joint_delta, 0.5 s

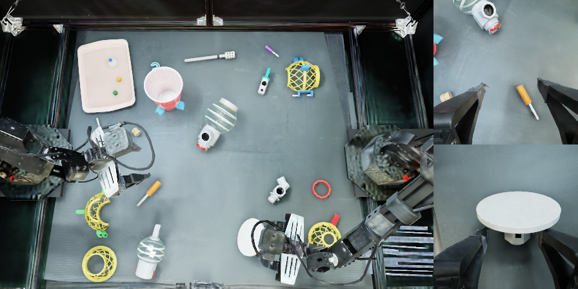R joints 48 10 38 -63 38 113, -209 -135 33, 12 60 -79, 97 -22 -2, 51. L joints -21 -25 55 51 31 -82, -28 156 133, 17 -67 -73, -93 -35 10, 59. Camera -207 -15 934, 27 -1 -96, 0 -100 1

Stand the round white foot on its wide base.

R492517501495494508501
